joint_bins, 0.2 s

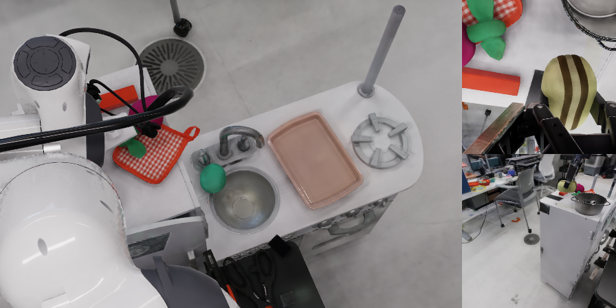R joints 5 12 -1 -128 15 156 -24, 610 48 82, 26 11 -96, -26 96 4, 44. Camera 96 -65 1054, 35 -13 -93, -34 -94 0

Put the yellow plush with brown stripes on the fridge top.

126 134 130 128 131 134 125 12
